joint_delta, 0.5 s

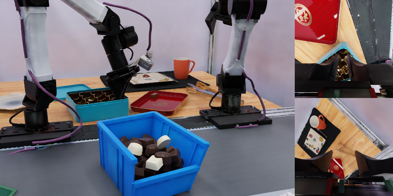R joints -17 65 73 -57 10 31, 266 -401 258, 56 -37 -74, -71 -67 -21, 84. L joints -60 90 58 -46 17 54, 122 41 68, -17 -32 -93, -90 44 1, 30. Camera -860 203 354, 93 -24 -29, -25 -97 0

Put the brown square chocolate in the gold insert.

L510550642457460334499
